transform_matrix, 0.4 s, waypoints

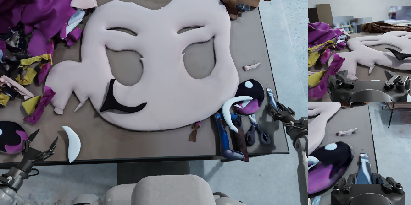R 431 -599 15, 77 2 -64, 3 -100 0, 41. L 301 444 109, 89 -38 -27, -40 -92 -4, 89. Camera 120 -5 1076, 30 -1 -95, -3 -100 0
right matrix: 0.638 0.031 0.769 0.431 0.021 -1.000 0.023 -0.599 0.769 0.001 -0.639 0.015; gripper: 0.041
left matrix: 0.233 -0.399 0.887 0.301 -0.141 -0.916 -0.375 0.444 0.962 -0.038 -0.270 0.109; gripper: 0.089

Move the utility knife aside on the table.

right matrix: 0.638 0.032 0.769 0.442 0.020 -0.999 0.026 -0.598 0.770 -0.001 -0.639 0.055; gripper: 0.000
